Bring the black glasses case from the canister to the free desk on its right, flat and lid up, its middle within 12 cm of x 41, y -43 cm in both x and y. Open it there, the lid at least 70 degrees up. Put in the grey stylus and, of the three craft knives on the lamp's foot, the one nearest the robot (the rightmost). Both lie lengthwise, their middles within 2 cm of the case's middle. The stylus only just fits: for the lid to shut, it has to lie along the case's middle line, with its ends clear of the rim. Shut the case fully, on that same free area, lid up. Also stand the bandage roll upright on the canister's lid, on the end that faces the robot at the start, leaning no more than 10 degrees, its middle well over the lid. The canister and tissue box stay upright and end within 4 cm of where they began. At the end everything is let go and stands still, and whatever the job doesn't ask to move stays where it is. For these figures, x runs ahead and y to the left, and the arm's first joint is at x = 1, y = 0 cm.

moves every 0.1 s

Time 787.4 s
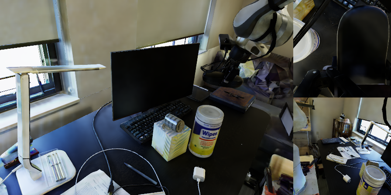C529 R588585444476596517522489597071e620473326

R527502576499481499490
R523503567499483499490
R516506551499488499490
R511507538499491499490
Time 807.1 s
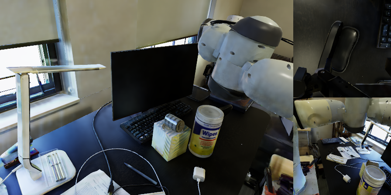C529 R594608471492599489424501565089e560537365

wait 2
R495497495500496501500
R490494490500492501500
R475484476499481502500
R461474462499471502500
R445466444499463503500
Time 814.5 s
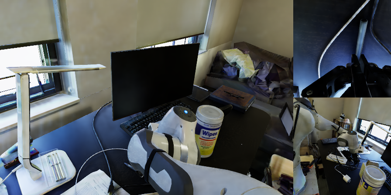C529 R503655371472594520443500418008e563549258

R501500500500500499493
R501500500500500499493
hold
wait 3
R501492499
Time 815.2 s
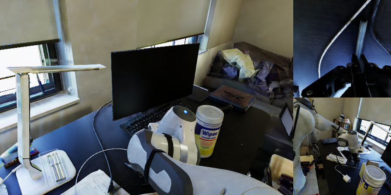C529 R503655372472594520443501418008e563549258

R500484499
R500468499
R499454498
R502432497498501501493
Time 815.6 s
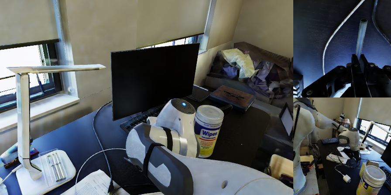C529 R503649373474594522444503417008e563547258

R505417494496500500493
R512407498492497495493
R518404502488494490493
R525407511485491485493
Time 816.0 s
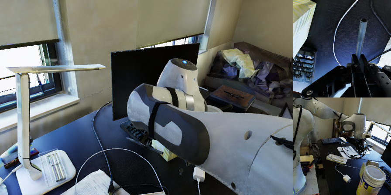C529 R504624376479596520448507415008e566534258

R528410519484488483493
R533424533485484484493
R537435544486481486493
R544458553489479491493
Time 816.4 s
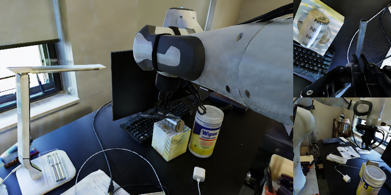C529 R519597390498600507463506407008e561519273

R549475557491478495493
R552489558493478498493
R553495557494477499492
R551498558495477500493
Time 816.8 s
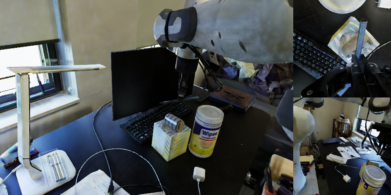C529 R540592411501600503482503402008e556513292

R549500560496477501493
R547500564497477501493
R547501567498477502492
R546505567497477503493
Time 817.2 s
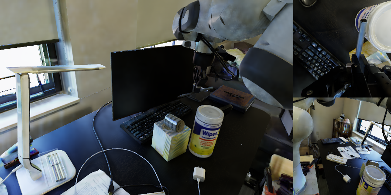C529 R560593432502600501504501400008e554509313

R546510567496478504493
R546520565494479506492
R545528564492479507492
R544540559489481508492
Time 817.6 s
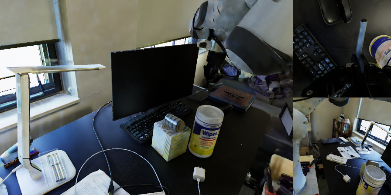C529 R578597450499600498521498402008e558508335

R543549556487482509492
R540558549484484509493
R538565545482484509493
R531578535480487509493
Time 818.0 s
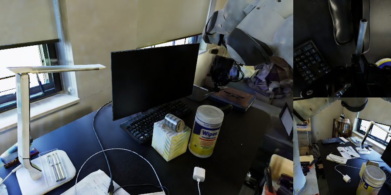C529 R596609467491599488536492407008e571513363

R524591525478489508493
R510595512478492507493
R499593503479494507493
R490577496482496505493
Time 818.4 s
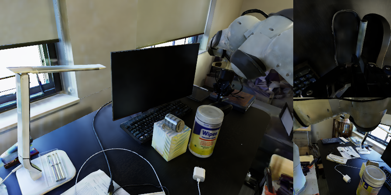C529 R607631476485595472544481412008e587531384

R485560492485497504493
R482540490488498503493
R480527489491500503493
R480519488492501502493
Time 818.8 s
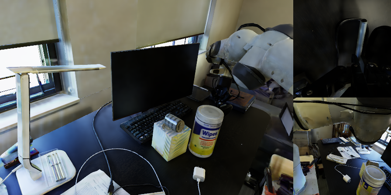C529 R608640477485593466547477415008e592540389

R481517487492502502493
R482518485492502502493
R484520484492502502493
R487520486494502502493
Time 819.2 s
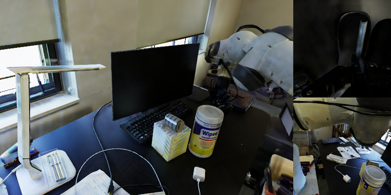C529 R604641475483591463547475416008e593542389

R492516491496501501493
R496508495
hold
R500495501
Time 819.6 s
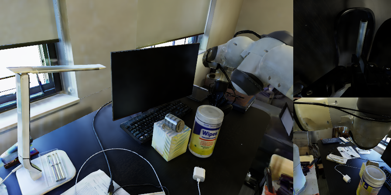C529 R603646473483590460547472416008e593545390

R500494502
R501494501
R501495500
R500496499
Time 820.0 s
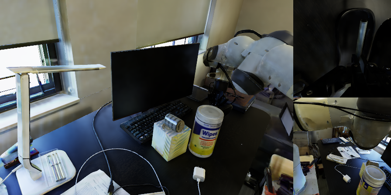C529 R603644474483590461547472416008e593545390

R500497499
R500499498
R500500498
R501501498
R501501498
R501505498
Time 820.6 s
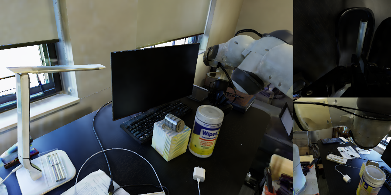C529 R603644474482590461547473416008e593545390

R501509498
R501513498
R501517499
R500520500
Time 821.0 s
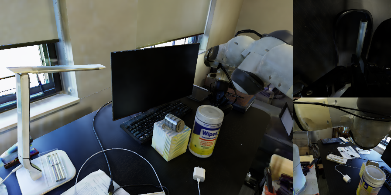C529 R604645473482590460546472416008e593545390

R500522501
R500521502
R500520504
R500516506
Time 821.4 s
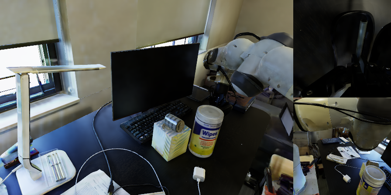C529 R604648471482589459545471416008e593547390

R500514507502498499493
R500512508503498499493
R500511509503498499493
R500511509503498500514
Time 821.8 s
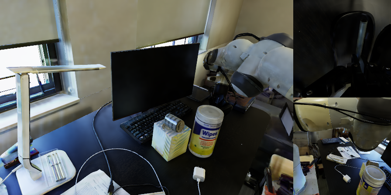C529 R604649471482589459545471416008e593547390

R500511509503498500511
R500510507502498500511
R501507506
R501504504
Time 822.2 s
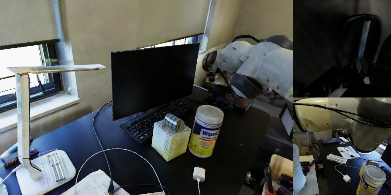C529 R603651472483590460546472416019e593549390

R502501503
R501499502
hold
hold
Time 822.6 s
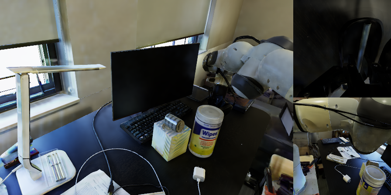C529 R604652474483590461547472416019e594549391

R499499498
R499499498
R499499498
R499499498
R499499498
R499499498
R499499498
R499499498
R499499498
R499499498
R499499498
R499499498
R499499498
R500499498
R500499498
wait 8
R500490501
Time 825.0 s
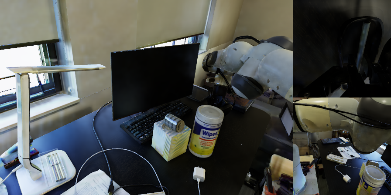C529 R604652473482590460547472416019e594549390

R499481502
R495463500502501499500
R492448498503501498500
R479434486507504495500
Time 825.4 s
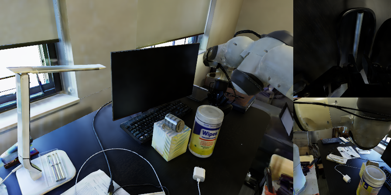C529 R602642474482591462546474415019e590543388

R466426473511506493500
R456424461515508490500
R451425454518510489500
R450430448518512488500
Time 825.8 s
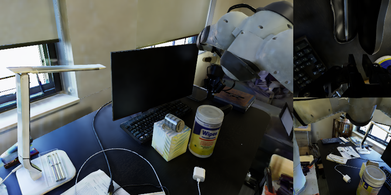C529 R588618467488596476540482410019e572525370

R453433445518514489500
R452441444516516490500e466444393
R451446445515518490500e476455395
R445457444513520492500
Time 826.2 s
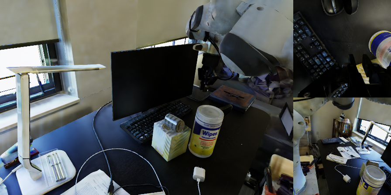C529 R571600449495599490526492404019e559511340

R440465444511522493500
R437478444509524494500
R435486446507525494500
R435491449506526495500
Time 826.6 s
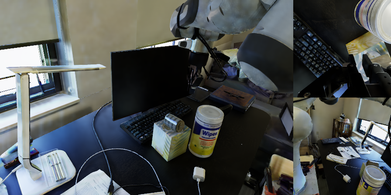C529 R549594428497600494505494400019e556507315

R434493452506527495500
R431494454507528496500
R429495453507528497500
R426498454507527498500
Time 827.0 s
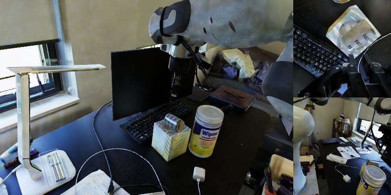C529 R528595410497600496480496402019e556510297

R424500455508526499500
R421505460510525500500
R418509463512525500500
R413516469514524501500
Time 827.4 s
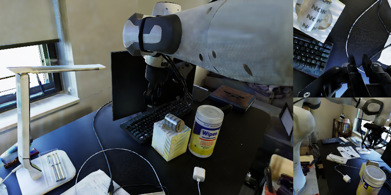C529 R509597395495600499460497408019e556516285

R410522475517522502500
R408529481520521504500
R407533485522520504500
R406537488523519505500
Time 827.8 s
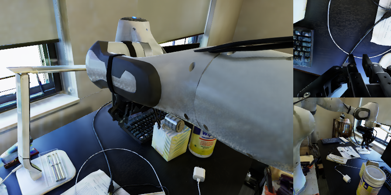C529 R481606381493599514440507420019e555529275

R405540490524518506500
R404542490525517507500
R403544490525516507500
R404548492523515507500e479564528
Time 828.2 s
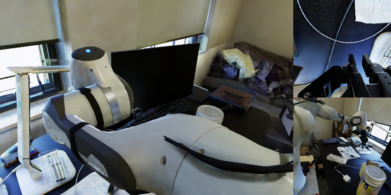C529 R457618374491594534427517434019e552546273

R406553496521513506500e475559545
R421556504516509504500
R433554510511505504500
R449543513507502503500
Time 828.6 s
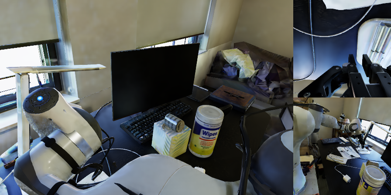C529 R439633372492588547420522444019e547559281

R461534512505501502500e484512548
R472521507504500502500e489503535
R477511501502499502500
R480503495500498503500
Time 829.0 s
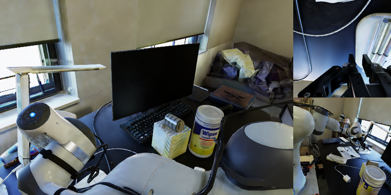C529 R435640376493586550419525446019e545563290

R482499494500498502500
R484499495
R486501496
R489502498
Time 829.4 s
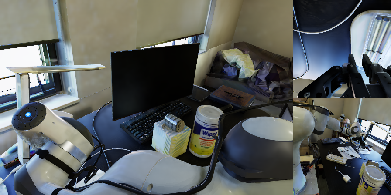C529 R432639374492586550420524446019e544562291

R492503499
R496502500
R499502500
hold
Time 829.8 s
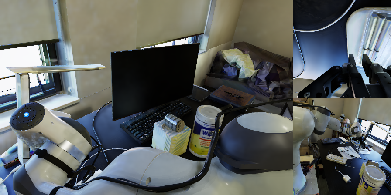C529 R430639374490586550420523445019e544562293

R502501500
R502501500
R502500500
R502500500
R502500500
R502500500
R502500500
R502500500
R499507498
R496513495
R495520494
R493524495e498505511
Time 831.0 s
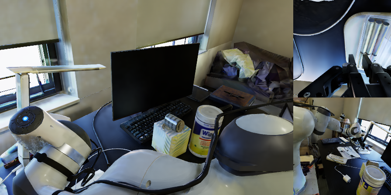C529 R430642373491586550420523445019e544563293

R494524498e497503513
R494521501
R494514502
R494508502
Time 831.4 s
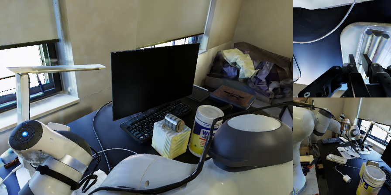C529 R430648372491585552420525446019e543564295

R495506501
R496506501e497495509
R497506501e498495508
R497506500
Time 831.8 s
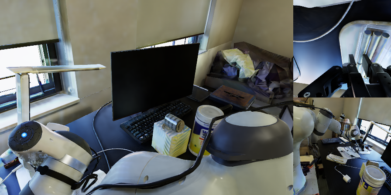C529 R429648372491585552420525445019e543564296

R498506500497500501500
R498506500
R498505500
R498504499
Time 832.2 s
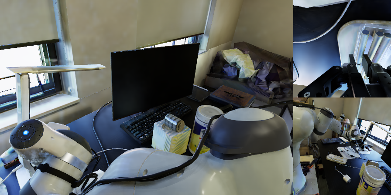C529 R428649373490586551420523445019e543563297

R497502498
R497499497
R497495497e498490505
R497490499e498487505
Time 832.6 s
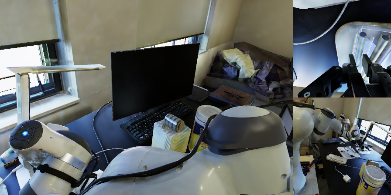C529 R428650372490586550420523445019e542562299

R497486501
R497482504
R499486504
R501491504
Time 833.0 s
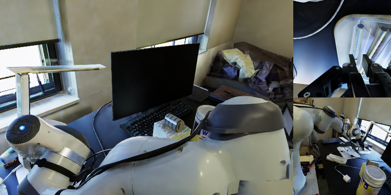C529 R426646372489586550420522445019e542560300

R503496502
R503498502
R503498502
R503497502
R503497502
R503497502
R503497502
R503498502
R503498502
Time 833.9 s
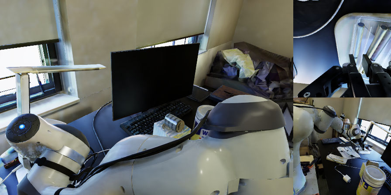C529 R426646372489586550420522445019e542559300

R503498501
R503499500
R502499499
R502500498
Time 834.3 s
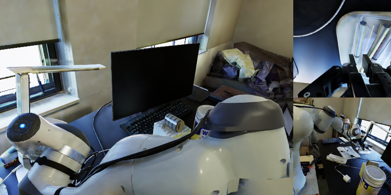C529 R426645373490586550419522445019e542559300

R502500498
R502500498
hold
hold
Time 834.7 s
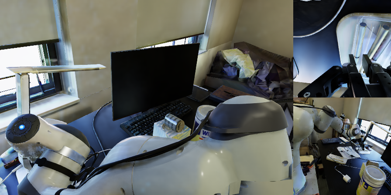C529 R427645373490586550420523445019e542559299

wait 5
R498504503499499500500
R496507507
R496510508
R495513508499498500500
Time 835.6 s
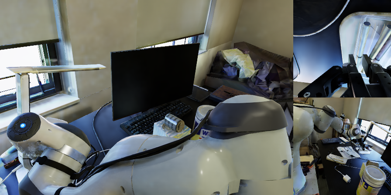C529 R428645374491586550420524445019e542559300

R494516505
R493519502
R492519500e498507516
R491517500e498506516
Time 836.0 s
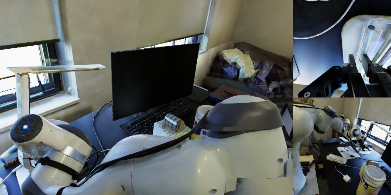C529 R428648375492586550421525444019e542560301

R490513501
R490512500499501504500
R491512501499501504500
R492512500499501504500
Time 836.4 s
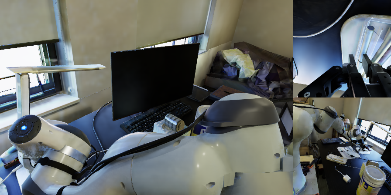C529 R428648375492586550422526443019e541560302

R493511501499501504500
R493511501499501504500
R494511501499501503500
R496509501
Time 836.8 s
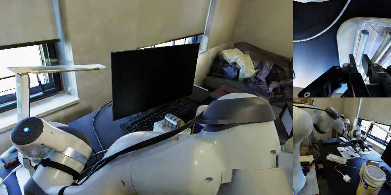C529 R427651374490587549421523443019e541560304

R495502502501500502482
R497501501501500501482
R498501500502499500484
R500502500501500500490
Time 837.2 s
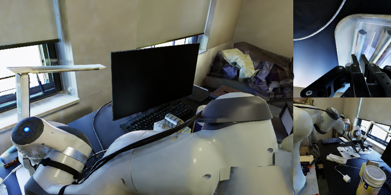C529 R426651375489586549421522444011e541560305

R500501500501500500490
R500501500501500500490
hold
hold
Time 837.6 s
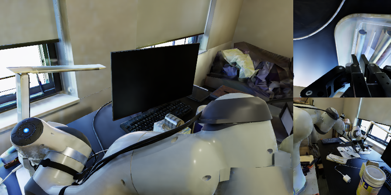C529 R426651375489586550421522444010e541561305

hold
R502501500
R502501500
R502501500
R502501500
R502501500
R502501500
R502501500
R502501500
R502501500
R502501500
R502501500
R502501500
R502501500
R502501500
R502494500
R502487500
R504476497
R506465495
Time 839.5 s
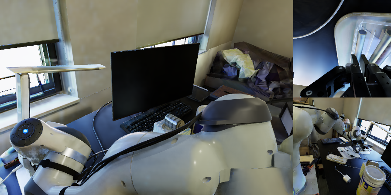C529 R425650375489586551421523444010e541560304

R514449483496500499490
R523436472492500498490
R542427465484499495490
R560423462478497493490
